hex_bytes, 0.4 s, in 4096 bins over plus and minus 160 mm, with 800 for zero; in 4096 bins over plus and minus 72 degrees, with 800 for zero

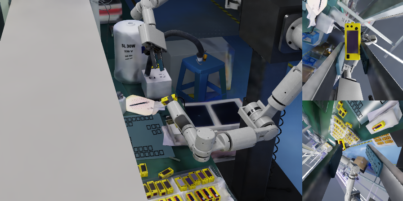R 32 753 1527, 18 64 -75, 56 56 61, 43. L 84 808 1331, -27 -9 96, -48 -85 -22, 24. Camera 1064, 0 52 86, 100 0 0

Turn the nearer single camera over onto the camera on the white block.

5255CB9D288B7418D186C5979F7A326656A65D3FFF
